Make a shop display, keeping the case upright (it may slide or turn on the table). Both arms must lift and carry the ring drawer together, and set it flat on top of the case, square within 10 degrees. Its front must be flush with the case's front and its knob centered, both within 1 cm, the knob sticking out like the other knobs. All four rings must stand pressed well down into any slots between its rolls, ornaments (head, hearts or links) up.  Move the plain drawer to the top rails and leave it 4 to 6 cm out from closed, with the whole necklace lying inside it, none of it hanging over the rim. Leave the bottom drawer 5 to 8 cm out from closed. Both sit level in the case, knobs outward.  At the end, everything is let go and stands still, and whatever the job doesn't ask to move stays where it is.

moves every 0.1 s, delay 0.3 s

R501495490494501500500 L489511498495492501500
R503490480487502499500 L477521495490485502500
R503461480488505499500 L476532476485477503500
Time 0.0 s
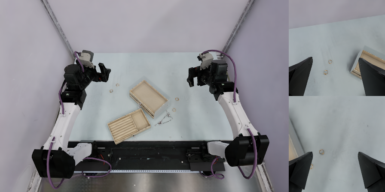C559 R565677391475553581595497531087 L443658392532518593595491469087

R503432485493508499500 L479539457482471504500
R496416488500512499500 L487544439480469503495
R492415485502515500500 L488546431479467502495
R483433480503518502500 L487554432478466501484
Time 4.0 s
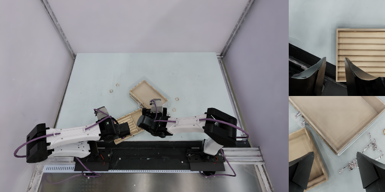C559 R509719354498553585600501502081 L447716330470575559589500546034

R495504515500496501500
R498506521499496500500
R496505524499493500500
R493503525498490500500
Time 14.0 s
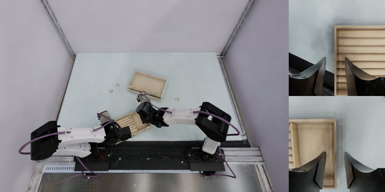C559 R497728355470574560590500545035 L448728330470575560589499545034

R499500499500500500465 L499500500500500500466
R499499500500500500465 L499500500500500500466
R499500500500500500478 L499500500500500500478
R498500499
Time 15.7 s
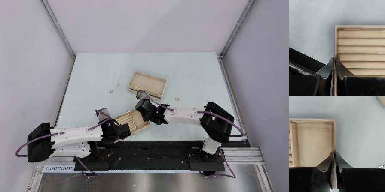C559 R497720356470576558589500545003 L447719331470575559590501544002

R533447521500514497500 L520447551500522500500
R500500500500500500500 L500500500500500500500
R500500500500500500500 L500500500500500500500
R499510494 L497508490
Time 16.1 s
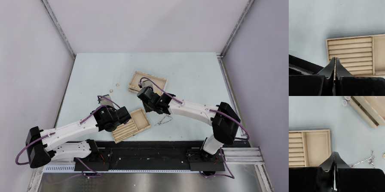C559 R500705361474576560591500540000 L451704340475574562593501536000

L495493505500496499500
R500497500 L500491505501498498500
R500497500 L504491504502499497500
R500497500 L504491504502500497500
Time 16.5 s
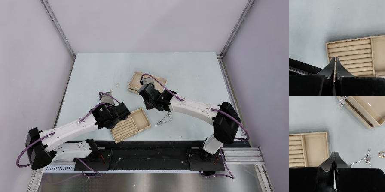C559 R501702364475576560593500538000 L451702343476574563595503532000

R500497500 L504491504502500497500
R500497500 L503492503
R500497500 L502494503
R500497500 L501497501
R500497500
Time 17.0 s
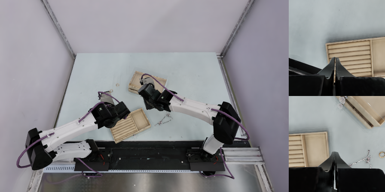C559 R501702364475576560593500538000 L451701343476574563594502533000

R500497500
R501498499
hold
hold
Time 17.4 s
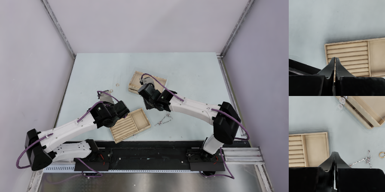C559 R501702364475576560593501538000 L452700344477574564594500534000

hold
hold
hold
hold
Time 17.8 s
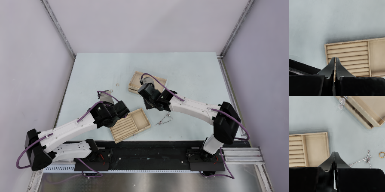C559 R501702364475576560593501538000 L452700344477574564594500534000

R490504499504499504534 L498509492501492496534
R480508497507497507534 L496518484502485491534
R478522492507496507529 L497531479502484490529
R480535486506496506500 L495542476501486493500
R486542488504497504500 L494549480501490497500
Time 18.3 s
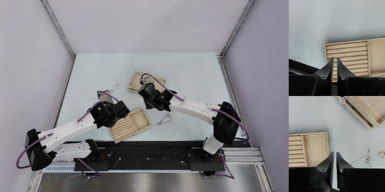C559 R501702364474575561592501538018 L452700343478574564594498535019

R490546492503499503500 L495550484501493499500
R493546497501501502500 L493549490501495500500
R496550498500501500500 L493546493501497502500
R500546498499502499500 L491538496500497503500
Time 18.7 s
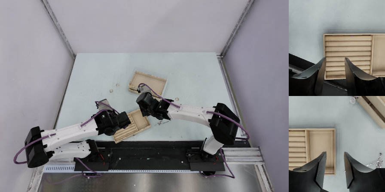C559 R497711358469573561590501544034 L452711336477575562590492543034

R503539497499502498500 L490531496500498504500
R502526498 L491520498500498503500
R501518499 L492513498
R501514499 L493508498
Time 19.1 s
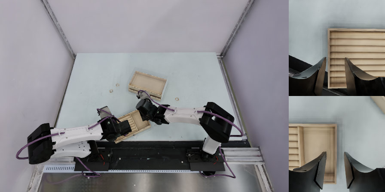C559 R497723357470574560590500544034 L450723334474575560589495545034

R502514499 L492508498
R503515498 L491508497500499503500
R503515498 L491508497500499503500
R503514498 L492506498500499503500
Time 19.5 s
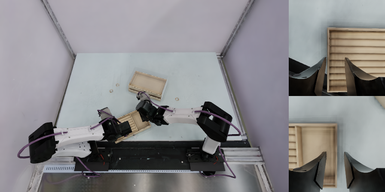C559 R496725357470573561590500544034 L450725334474575560589495545034

R502508499 L495503499
L498501500
hold
hold
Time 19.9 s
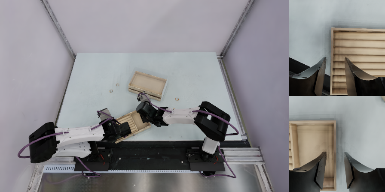C559 R497728357471574561590499543034 L449727333472575560589496546034

hold
hold
hold
R501500499 L499503498500501501500
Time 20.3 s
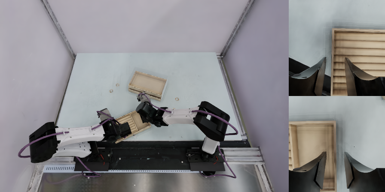C559 R497729357471574561590500543034 L448727333471575560589497546034

R501500498499499500500 L498505496499502502500
R501501498 L497506495499503502500
R501500498 L498505496499502502500
R500500498499499501466 L499503498500501501466
R500499498499499501466 L500503498499500500466
R499498499500499501478 L498503497499500500478
R498498499 L499503497
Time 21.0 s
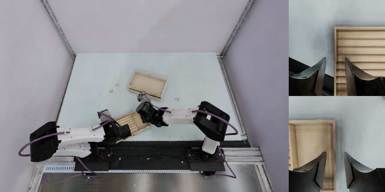C559 R498729356472574561590500543028 L448728332471574561590499544028

R498498499 L499503497
R498498499 L499503497
R500499498499499500497 L496503496498500501497
R502500497 L493503496497500503497
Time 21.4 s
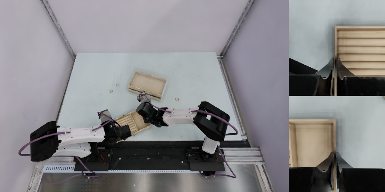C559 R498729356472574561590499543004 L448728332471573562590499543004

R504498496498499498497 L491498495497500504497
R505494495497499497497 L489494494496500505497
R505486496498499497497 L489486494496500505497
R505479496498499497497 L490478494496500504497
R502469499499499499497 L495471496498500502497
R498463501500499501497 L499468499499500500497
R497471501 L499476499
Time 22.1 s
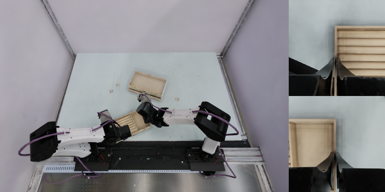C559 R498729356471574560590500543004 L448728332472574561590499543004

R497479501 L499483499
R497485501 L499489499
R497487501 L499491499
R497487501 L499491499
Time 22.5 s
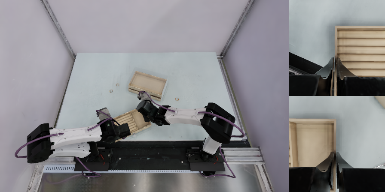C559 R498722355471574560590500543004 L448722332472574562590499543004

R496487501 L499491499
R497488501 L499492500
R497491501 L499495500
R497495501 L500498500
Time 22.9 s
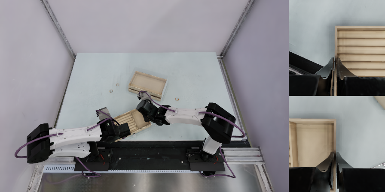C559 R498722355471575560590500543004 L448721332472574561590499543004

R497497501
R497498501
R497498501
R497498501
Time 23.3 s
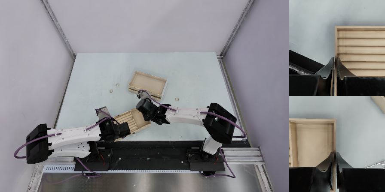C559 R498720355471575560590500543004 L448719332472574561590499543004

R497498502
R498498502
R498498502
R498498501
R498498501
R498498501
R498499501
R498499501
R498499501
R498499501
R498499501
R503494500499499498497 L499493500498502503497
R509489498498498495497 L497484501497505506497
R514477505498500495497 L507472511497511505497
R519469510498503495497 L518464519497516505497
R524463518498508496497 L524458535498521503497
R527461522498512497497 L528456546499524501497
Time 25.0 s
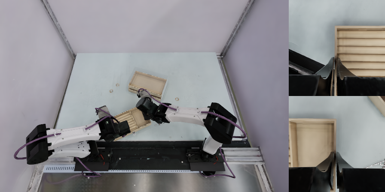C559 R498717356471575559590500544004 L448717333471574560590500543004

R530466526499516498497 L530459558500527500497
R533469528499519498497 L532462565501529499497
R536475529499522498497 L534469570501531500497
R537478530499524498497 L536472574502533500497
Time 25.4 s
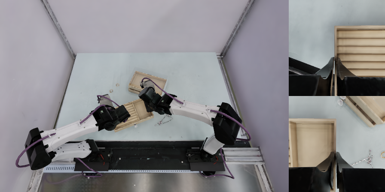C559 R503704363476575561593500537004 L451704344476574562593500536004

R536484531499526498496 L536477576502533500497
R534490532498528498496 L535482576502533502497
R531496533498529498496 L534488576501533503497
R530500533498529499496 L534492575501532503497
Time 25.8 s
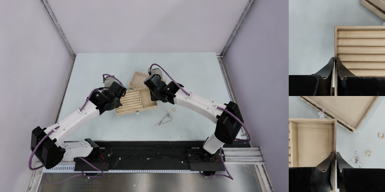C559 R512694374486574566598500520005 L457694365490575566599499517004

R528502535499529499496 L535495576501531503497
R527503536500529500496 L536497576502530502497
R521506539501525500496 L534500575503525502497
R516508540502522501496 L533502573504521501497
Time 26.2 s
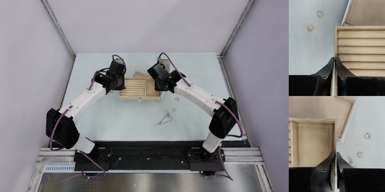C559 R520689385502575566600500497005 L464690389506575565600498493004

R513513536502517501496 L529507560505515501497
R511517531502513501496 L525510548505511500497
R508521519501509500496 L517514528503507500497
R506521513501507500496 L512514519503505501497
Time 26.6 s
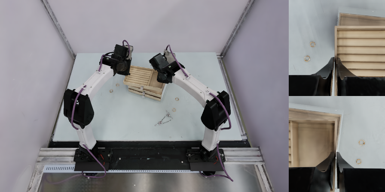C559 R526689397515575565597501476005 L472690412519575563596499473004

R503517510501506500496 L508509513504503501497
R501514508501505500496 L506505511504503501497
R501514507501505500496 L506504510504503501497
R501514507501505500496 L506504510504503501497
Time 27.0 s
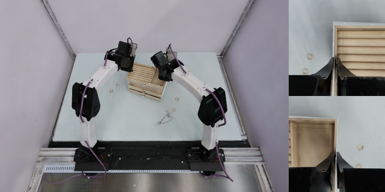C559 R528693401520575563596499471005 L476694419522576561595498468004

R501513507501505500496 L506504509504503501497
R502513507501505500496 L507504509504503501497
R502512506501505500496 L506504508503503501497
R502510503501504500496 L505502505503502501497
R502506501501503500496 L504500502
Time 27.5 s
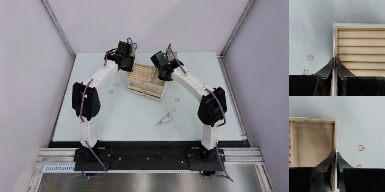C559 R528693402520575563596500471005 L476695420522575562595498468004

R502502500 L503498500
R502501499 L503498498
R502501498 L503499497
R502501498 L503499496
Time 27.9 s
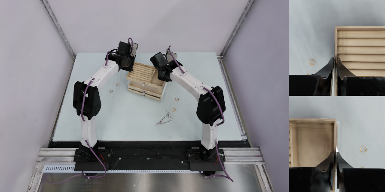C559 R528696403521575563595501468004 L476696423523574564594501466004

R502500498 L502499496
R502500498 L502499497
R501499499 L501499497
L501499497
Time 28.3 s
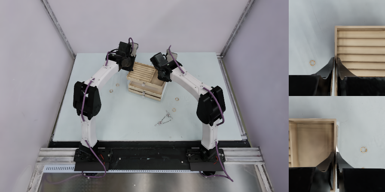C559 R528696403521574563594501467004 L476696423522573564594501466004

R501498499 L501498497
R500498499 L501498497
R499501501501499500496 L501500499500499499497
R498503502 L501502500501498498497
R498507502 L501506500
R497509503 L501507501
R496510504503498502497 L499506502
R495509504503498502497 L498505503502500500497
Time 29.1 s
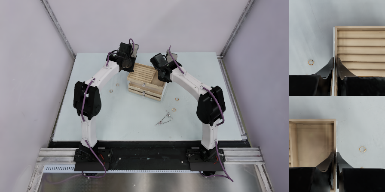C559 R529698403523575562594499466004 L477698422522574563594500466004

R496507504503498502497 L498502502
R496504503502498501497 L497502501
R497502501 L498502500
R497500500 L498502500
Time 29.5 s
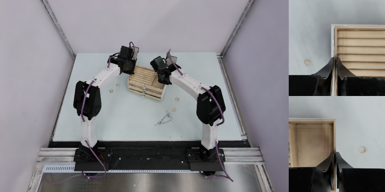C559 R530703402523575562594499466004 L477702421522574563594500467004

R498500500 L498502500
R498500500 L498502500
R498500500500498501540 L498502500499500500540
R498499500500498501540 L498501500499500500540
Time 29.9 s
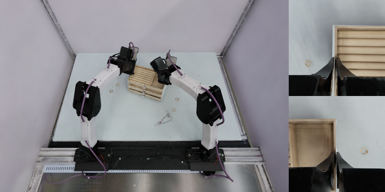C559 R529703403523574563594499466004 L477702422522573565595501468004

R498500498500498500534 L498501500499500500535
R502503493497498498500
R505500496499499496500 L500497505502500499500
R507496501501500495500 L502493509504500498500
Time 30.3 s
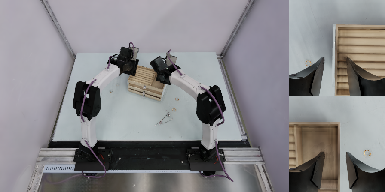C559 R528702405521573565594503466042 L477703421521574564595501468042

R510487511507501492500 L505485518510500496500
R513478520513502489500 L508477526515500495500
R518480515511503486500 L506481522512500496500
R523485506506503483500 L503486515508500498500
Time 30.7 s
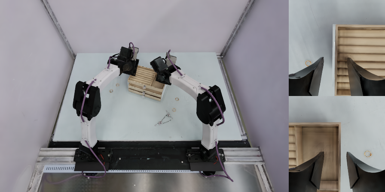C559 R528703405521572566594502467043 L477702422521573565595501468044

R517475496499500487500 L504465515508501497500
R509462490494496492500 L506440519511501496500
R508452474483490498500 L497442509507501498500
R509450461474485503500 L487457496500501500500
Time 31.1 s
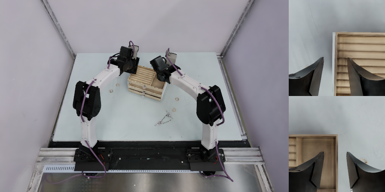C559 R531699409527565571594498466043 L478701424523569568595501468044

R518456454468481507500 L463494473484498506500
R527462453465480510500 L444511458473496510500
R528479464468481511500 L438509466470492510500
R523495472471480511500 L441507475469491509500
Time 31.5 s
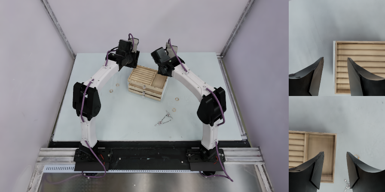C559 R531684406522570568596496474043 L478690426524567570594501466044

R517535478473482507500 L454521497473491507500
R514563482474483504500 L462545511475492506500
R511588484477487502500 L468568511478494505500
R508591488484491502500 L473574509482495503500
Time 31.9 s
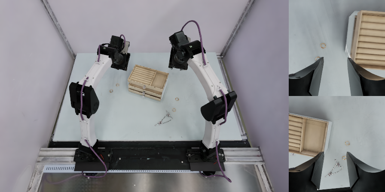C559 R541671401504583556599504487043 L462691419513584552597501474044

R504582491492494503500 L479564497488497502500
R502574494498496503500 L485555492492499501500
R501562497500497503500 L490545491495500500500
R501555498500498503500 L494529498499500499500
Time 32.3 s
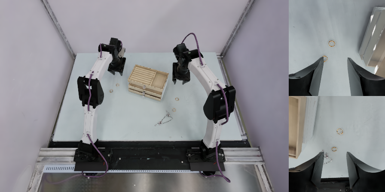C559 R547699393502595531600500495043 L453711421505595532598501481044

R501541500499499502500 L496509508503499499500
R501534498498499502500 L496498512505499498500
R501523498497499501500 L496495511505499499500
R501518497496499501500 L496495509504499499500
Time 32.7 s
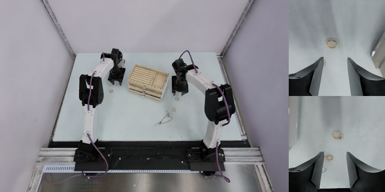C559 R549720388502596527600499497043 L451728414503598520598501481044

R501513497495499501500 L495495508503499499500
R501513496495499501500 L495495506
R502513495494499500500 L495495506
R502513494494499500500 L497495505
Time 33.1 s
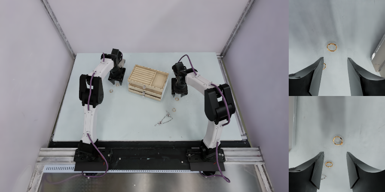C559 R548724389501596529600500497043 L451728416504597522598501481044

R503512494494500500500 L500495504
R502509495495500500500 L502496503
R501504496497500500500 L502496502
R500500496 L502496502
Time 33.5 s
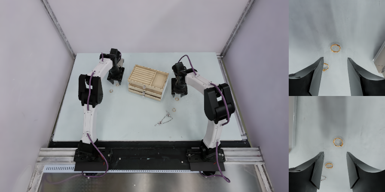C559 R548725389500596528600500498043 L449728417503597523598501482044

R500499497 L502496502
R500499497 L501496502
R500499498 L501496502
L501496501
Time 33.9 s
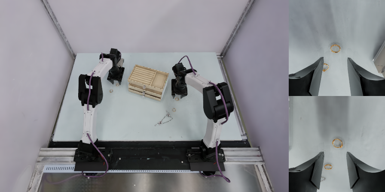C559 R549727388500597525600501498043 L449728417504597523598501482044

L501497501
L501498500
L500498500
L500498500
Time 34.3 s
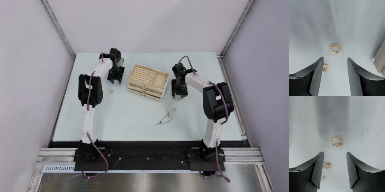C559 R549727388500597524600500498043 L449728417504597524598500482044

L500498500
hold
hold
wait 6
R501499498498523501500 L500507503495500501505
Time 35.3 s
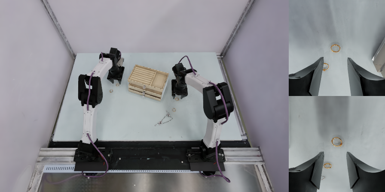C559 R549727388500597524600500498043 L449727417504597524598500482044

R502500495496545502500 L501514506490500502505
R503501496495559502500 L501522506490500502505
R503501500496563502500 L499543493486500503500
R503503504496563502500 L495553476482500504500
R505505504496563502500 L495546476485500503500
R507505505496563503500 L496537481488500502500
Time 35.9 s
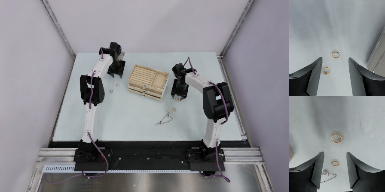C559 R548727386505598520594502466043 L451723425505596529598500482049

R509506506497563503500 L496533483489500502500
R511506507497556503506 L498527488491500502500
R511507507498548502506 L498527488492500502500
R511510504497534501505 L498527488492500502500
